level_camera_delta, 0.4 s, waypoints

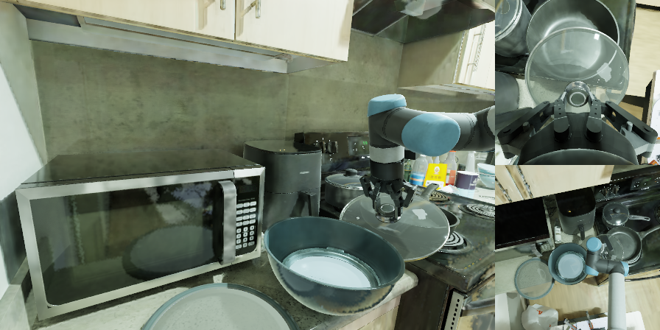R 390 240 619, 26 95 18, 61 -1 -79, 43. Camera 407, 1 21 98, 100 -3 0

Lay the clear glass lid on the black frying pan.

R534442524495500509460
